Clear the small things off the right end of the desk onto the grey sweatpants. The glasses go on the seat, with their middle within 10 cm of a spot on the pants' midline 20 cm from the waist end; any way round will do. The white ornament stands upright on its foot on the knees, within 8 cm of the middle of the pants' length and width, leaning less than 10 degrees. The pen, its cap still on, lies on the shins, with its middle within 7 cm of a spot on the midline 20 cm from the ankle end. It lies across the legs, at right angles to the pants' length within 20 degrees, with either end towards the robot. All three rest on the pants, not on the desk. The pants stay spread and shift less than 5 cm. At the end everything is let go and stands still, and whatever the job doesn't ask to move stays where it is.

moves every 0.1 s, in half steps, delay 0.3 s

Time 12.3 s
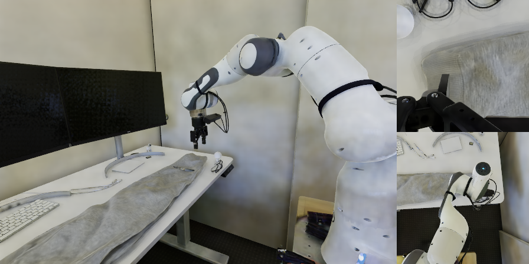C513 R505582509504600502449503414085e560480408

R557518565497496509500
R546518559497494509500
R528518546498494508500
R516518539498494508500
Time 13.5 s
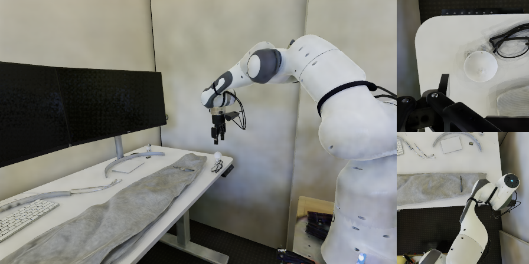C513 R531582526504600501449503414085e569486416

R496506505
R495500503
R496496501
R497496499
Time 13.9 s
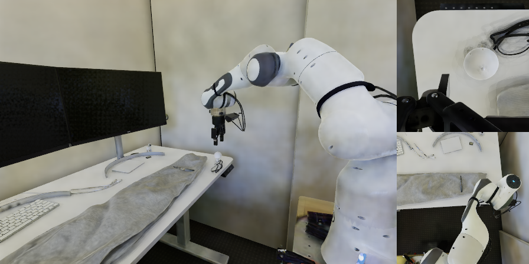C513 R530584527501600500451500413085e569488417

hold
hold
hold
hold
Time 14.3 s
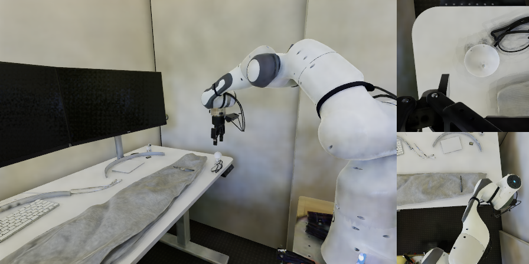C513 R529584527500600500451500413085e569489418

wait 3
R500516500
R499534503
R499562503
R499584506
R497590509
R497586509
R496568512
